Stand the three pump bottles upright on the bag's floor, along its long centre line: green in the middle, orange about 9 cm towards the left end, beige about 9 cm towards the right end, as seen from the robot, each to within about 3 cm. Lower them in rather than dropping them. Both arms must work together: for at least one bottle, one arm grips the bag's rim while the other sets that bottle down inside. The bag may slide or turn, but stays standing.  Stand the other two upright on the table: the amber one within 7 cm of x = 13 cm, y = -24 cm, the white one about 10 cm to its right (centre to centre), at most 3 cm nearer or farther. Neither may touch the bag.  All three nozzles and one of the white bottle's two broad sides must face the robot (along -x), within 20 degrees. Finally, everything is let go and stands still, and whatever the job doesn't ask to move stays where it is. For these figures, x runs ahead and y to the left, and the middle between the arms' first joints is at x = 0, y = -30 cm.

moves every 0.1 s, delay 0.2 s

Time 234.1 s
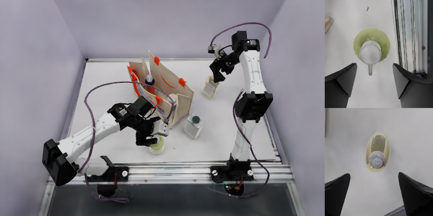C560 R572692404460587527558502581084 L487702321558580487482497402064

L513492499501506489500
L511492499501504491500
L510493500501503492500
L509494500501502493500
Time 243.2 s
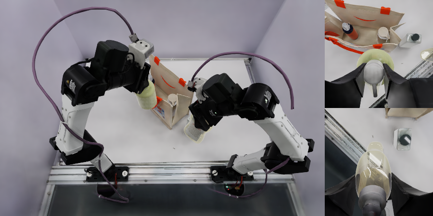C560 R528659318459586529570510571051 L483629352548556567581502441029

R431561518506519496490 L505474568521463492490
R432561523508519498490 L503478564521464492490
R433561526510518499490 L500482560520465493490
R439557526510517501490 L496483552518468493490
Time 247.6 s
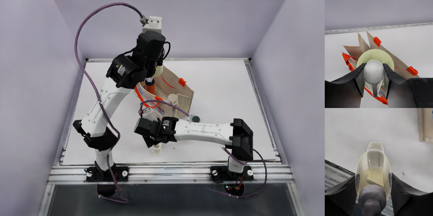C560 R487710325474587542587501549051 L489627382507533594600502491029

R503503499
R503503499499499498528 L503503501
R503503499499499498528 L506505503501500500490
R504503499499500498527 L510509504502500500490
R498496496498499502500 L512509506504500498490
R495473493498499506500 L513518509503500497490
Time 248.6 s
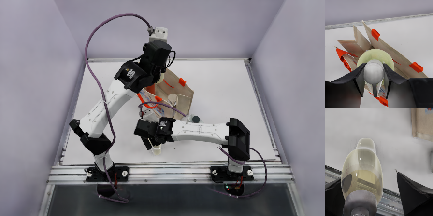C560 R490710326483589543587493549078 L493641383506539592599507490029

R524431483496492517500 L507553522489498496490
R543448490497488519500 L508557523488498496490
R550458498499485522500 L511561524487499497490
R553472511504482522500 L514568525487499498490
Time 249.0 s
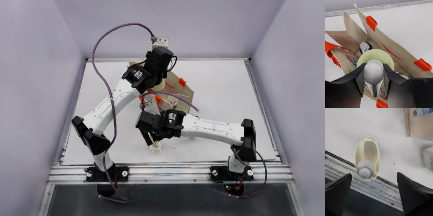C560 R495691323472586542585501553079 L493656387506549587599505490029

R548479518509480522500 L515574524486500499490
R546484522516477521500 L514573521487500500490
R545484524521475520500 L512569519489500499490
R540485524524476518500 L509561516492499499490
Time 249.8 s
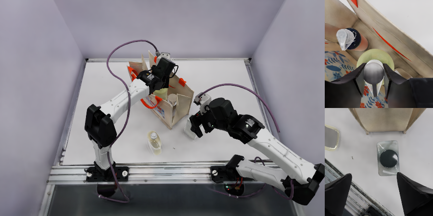C560 R540690336448567553574504567079 L497690394506565576599503489029

R493489506514483513500 L505536510
R487484503511485511500 L503530508
R484482501510487510500 L502527507
R482480500508489509500 L501522506
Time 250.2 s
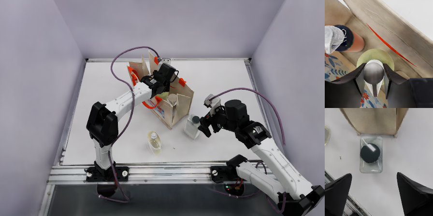C560 R546694339442561555569502572079 L498699395507565575599503489029

R483481500507491509500 L500519506
R485482500507492508500 L500517505
R486483500506493508500 L499516505498498501490
R487485500506494507500 L499517504497498501490
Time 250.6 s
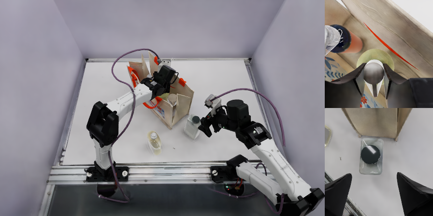C560 R544692339439558554567501575079 L499700396508564576599502489029

R490489500504495505500 L498518503497498501490
R494493500502497503500 L498516502497498501490
R496497499 L497511501
L498504500
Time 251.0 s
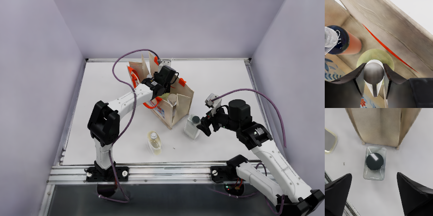C560 R542689339433552553563501578079 L499703397506565575599502490029

L499503500
L499503499
L499503499
L499503499
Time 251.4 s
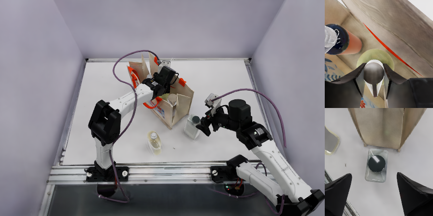C560 R541688339432551553562501579079 L499703397506565575600501491029

L499503499
L499503499
L499503499
L499503499
L499502499
L499503499
R500505502500503500500 L499503499
R499510503500505500500 L499503499
R497517505500507500500 L499503499
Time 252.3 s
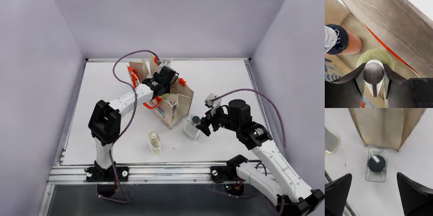C560 R541688339433551553562500578079 L499703397506565575600501491029

R496523508500510500500 L499502499
R494525512500510501500 L499502499
R493524516502510502500 L499503499
R491523520502508502500 L499502499
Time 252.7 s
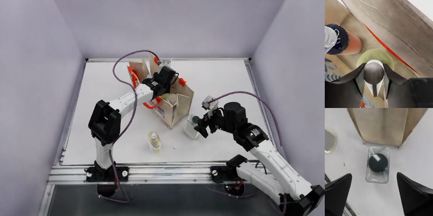C560 R539695339436554555566501575079 L499703397506565575600501491029

R489522520503506502500 L499502499
R488518519503504502500 L499502499
R489515516503503503500 L499502499
R493506512504503503500 L499502499
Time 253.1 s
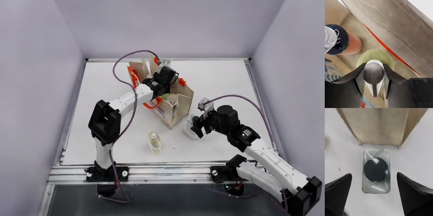C560 R537703343440556557569501572079 L499703397506565575600501491029

R495499509504502504500 L499502499
R497498506503501503481 L499502499
R498500504502501502481 L499502499
R499502503501501501485 L499502499
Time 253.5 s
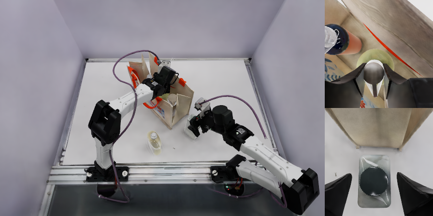C560 R535705345440553559570501571074 L499703397506565575600501491029

R500503502 L499502499
R500503501 L499502499
R500503501 L499502499
hold
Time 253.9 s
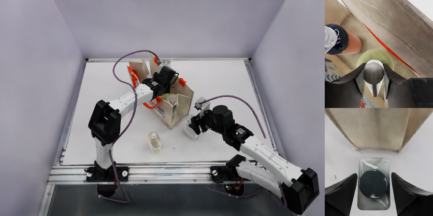C560 R535705345439552560571501571060 L499703397506565575600501491029

R500500501500500501460 L499502499
R500500500500500500460 L499502500
R501500500500500500460 L499502499
R501500500500500500460
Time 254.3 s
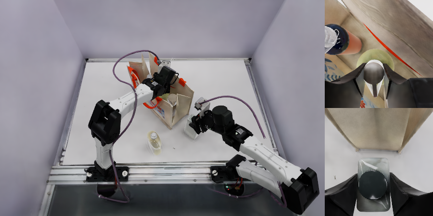C560 R535705346439552560571501571046 L499703397506565575600501491029

R501500500500500500460
R501500500500500500460 L499502500
R501492500 L499502499
R501485500
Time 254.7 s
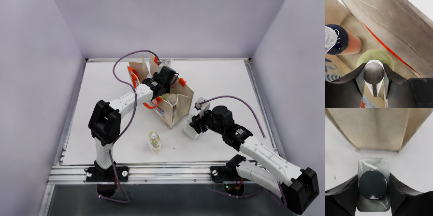C560 R535705346439552560571501571046 L499703397506565575600501491029

R501475500 L499502499
R501466500
R500466501
R497467504504500503490
R494467508507500505490
R493467510508500506490
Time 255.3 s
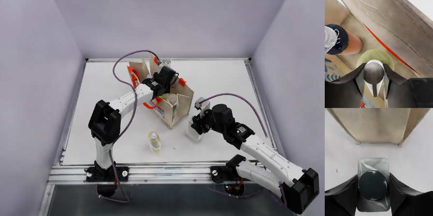C560 R537705343442559556571502570046 L499703397506565575600501491029

R493467510508500506490
R493467510508500506490
R493468510508500506490
R493471510508500506490
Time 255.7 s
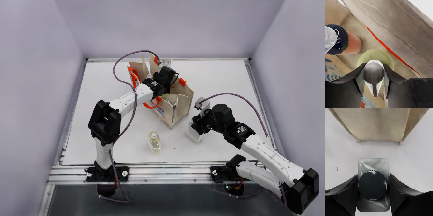C560 R537704343443560556571502570046 L499703397506565575600501491029

R494479508507500505490
R496488505505500503490
R498493503503500502490
R499495503503500502490
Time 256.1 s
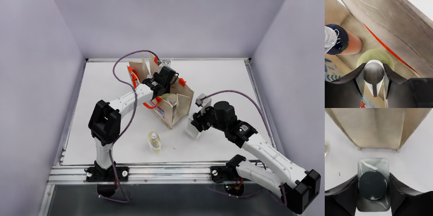C560 R536698345441555559571501571046 L499703397506565575600501491029

R499496502
R499497501
hold
R500502500
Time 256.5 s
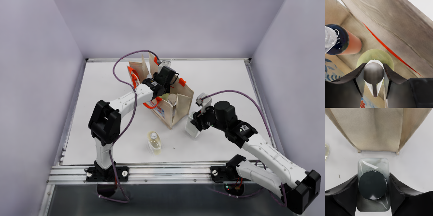C560 R535696346440552560571500570046 L499703397506565575600501491029

R501505499
R501505499
R500505499
R500505498
R500505498
R499502494498496499490 L499502499499500501535
R497500489498492499490 L499501499499500501535
R494495480498484499490 L500501499499500501532
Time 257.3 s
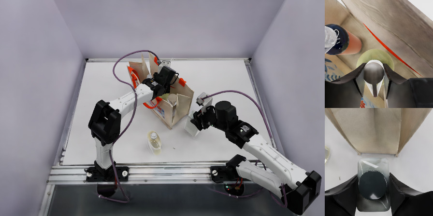C560 R535696346439551561571500570046 L499703397506565575600501491029

R491491471498477498490 L503497499
R488484461498471498490 L505483495
R485477454499466499490 L504471491
R476477450500462501490 L502453488
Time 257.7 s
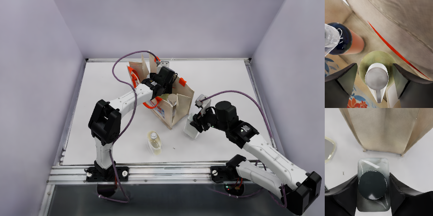C560 R533696341432553551560501580046 L497705397504567574600502492062

R470483448500459501490 L500437485
R464496448499460500490 L498421482503501498500
R463506450497461499490 L496411478503501498500
R470515458496468499490 L492409476503501498500
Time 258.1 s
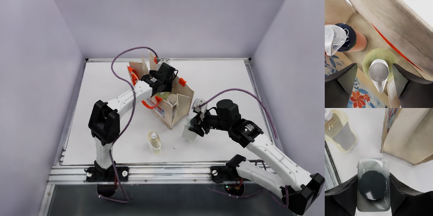C560 R526690331419551528532499595046 L497696396504568573600504492062

R477517466497474500490 L489412475
R486511476499482501490 L486423474504500497500
R491508482499487502490 L485434473505500497500
R496506486498491500490 L486449476505500496500
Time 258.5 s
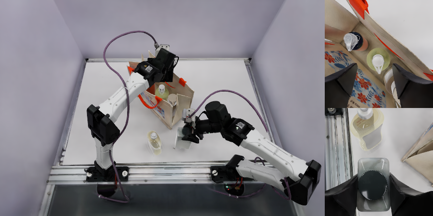C560 R518694323415552508509499600046 L496670393507564577600500491062

R498506487497493500490 L488451478507500495500
R498506487496493499490 L491456483507499494500
R499507487496493499490 L494462486507499495500
R492510491496494499490 L496470489506500495500
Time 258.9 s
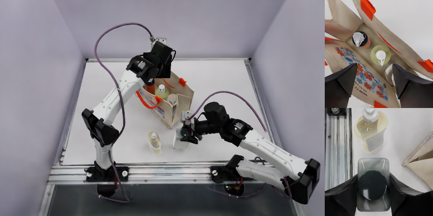C560 R517694322414551507506498600046 L493663390508563577600499491062

R487514498496496499490 L497476490505500497500
R482517504497498499490 L498478490505500497500
R481517509 L498478490505500497500
R485515509 L498479492504500497500
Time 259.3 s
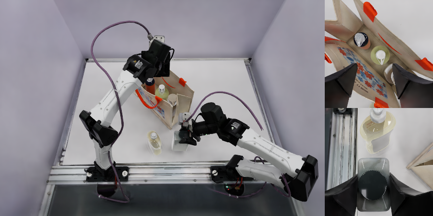C560 R514697321415553500500501600046 L493660389508562578600498491062

R489513507 L497484495503499497500
R494512505 L498492499
R497512504
R498508503 L501504502
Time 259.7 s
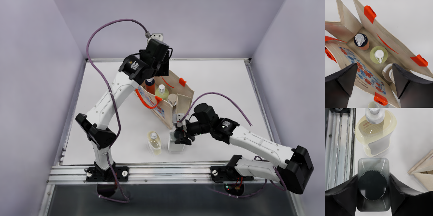C560 R510703322415552498499501600046 L492654386510558581599495491062

R499505503 L501504502
R500501503 L502503502
R500500503 L502503502
R501501502 L502503502
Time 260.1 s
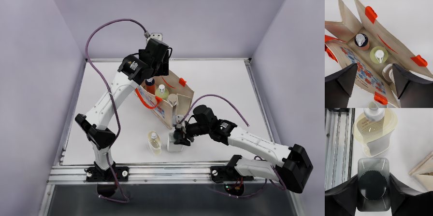C560 R510705322414551499499501600046 L492654386510558581599495492062

R501502502 L502504502
R501502502 L502504502
R501502502 L502504502
R501501502 L502504502
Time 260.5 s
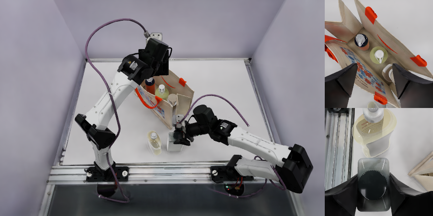C560 R510704322414551499499501600046 L492654386510558581599494492062

R501501502 L501504501
L500502501
hold
hold
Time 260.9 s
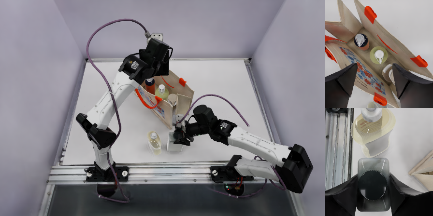C560 R510705323414552500501502600046 L492655387510559580600495492062

hold
hold
R500500500500500500528
R500500500500500500528
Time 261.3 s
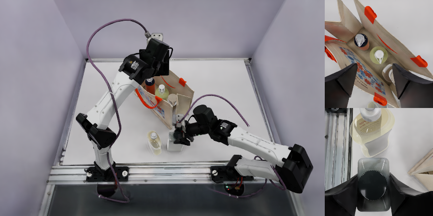C560 R510705323414552500501502600046 L492655387510559580600495492062

R500500500500500500528
R504505497498500497500
R506508494497500496500
R506509494496500495500
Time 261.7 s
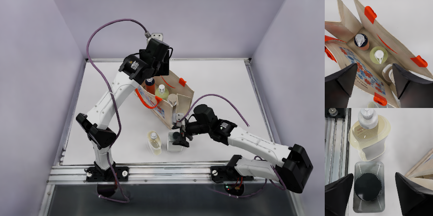C560 R508702325412548502501498600073 L492655387510559580600495492062

R506508494496500496500
R510497495497500496500
R514484497498500497500
R519466499
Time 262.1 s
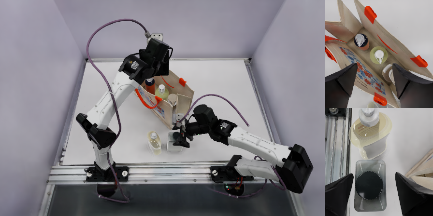C560 R510704323414551501501500600073 L492655387510559580600495492062

R522454501
R521448499504499504500
R519448494508498506500
R514455491509497508500
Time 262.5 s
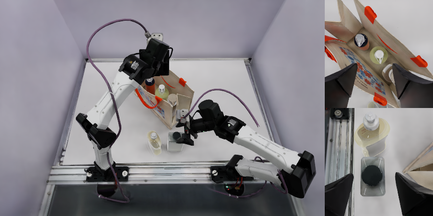C560 R514690324413549503503498600073 L492655387510559580600495492062

R510459492510498508500
R505475497507499505500
R502490501504500502500
R501500503
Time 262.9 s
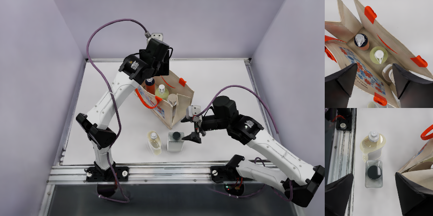C560 R517675321408540506501488599073 L492655387510559580600495492062

R500503504
R500503504
R500503504
R500503504
R500503503
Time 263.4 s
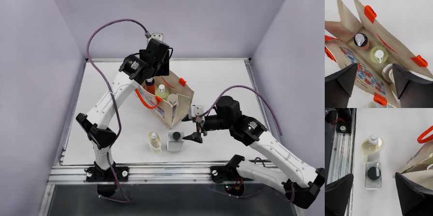C560 R517674321408539506501487599073 L492655387510559580599495491062

R500502503
R500502502
R500501502
hold
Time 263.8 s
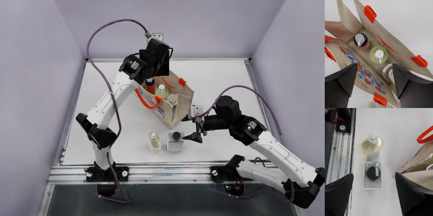C560 R517675321408540506501487599073 L492655387510559580599495491062

hold
hold
hold
hold
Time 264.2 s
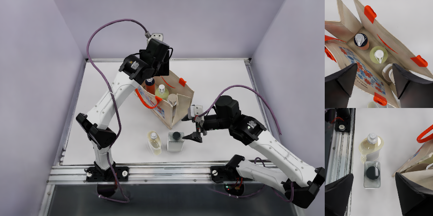C560 R517675322408540506501487599073 L492655387510559580599495491062

hold
hold
hold
hold
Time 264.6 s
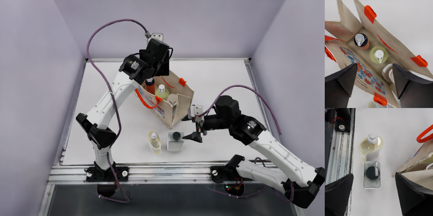C560 R517675322408540506501487599073 L492655387510559580599495491062

hold
hold
hold
hold
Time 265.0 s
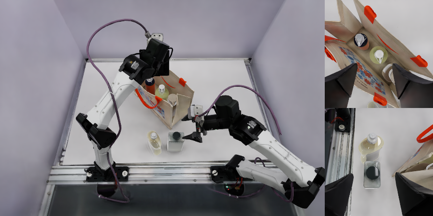C560 R517675322408540506501487599073 L492655387510559580599495491062

done
